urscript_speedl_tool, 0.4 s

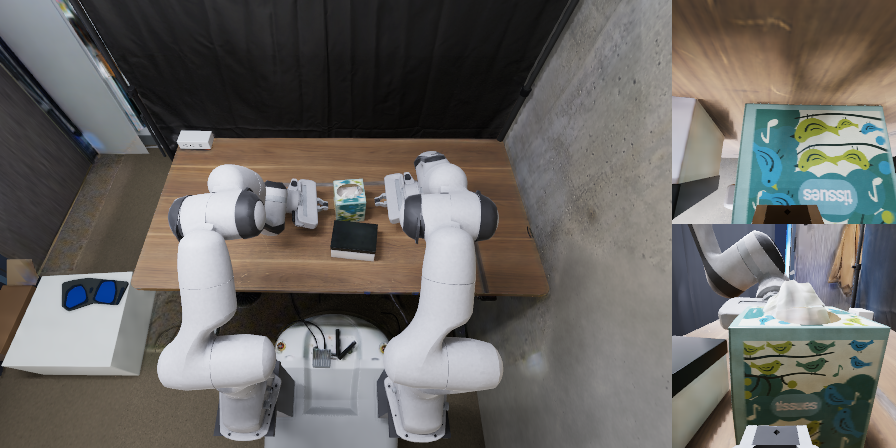R 139 1108 769, -95 30 -2, -2 -1 100, 0. L -61 1113 756, 94 33 6, -7 2 100, 0. Camera 1191, -1 86 52, 100 2 0

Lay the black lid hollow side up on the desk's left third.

speedl(in_tool([-0.009, -0.124, -0.045, -0.14, 0.11, 0.03]), a=5) # right
rq_move(255) # right
speedl(in_tool([0.008, -0.094, -0.011, 0.13, -0.11, 0.05]), a=5) # left
rq_move(255) # left
